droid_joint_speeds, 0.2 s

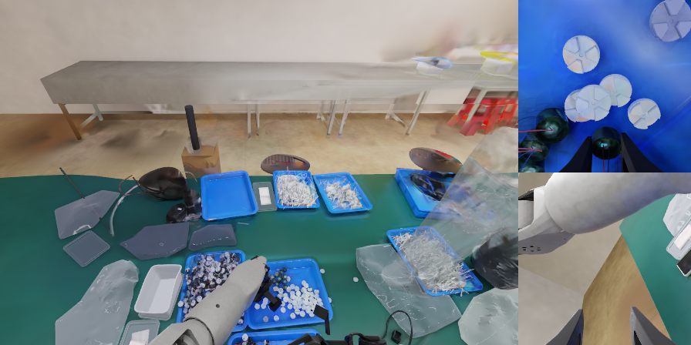R joints -15 -53 67 102 -84 -13 44, 317 -18 304, 0 100 1, 48 1 -87, 32. L joints 31 8 -52 -42 -65 -14 60, 572 52 20, 0 -1 -100, -71 71 0, 20. Torso joints -50. Base. Camera 155 60 991, 78 -1 -62, 0 -100 1

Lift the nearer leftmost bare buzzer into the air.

[0.00, 0.00, 0.00, 0.00, 0.00, 0.00, 0.00, 0.63, 0.00, 0.00, 0.00, 0.00, 0.00, 0.00, 0.00, 0.88, 0.000, 0.000, 0.000, 0.00]
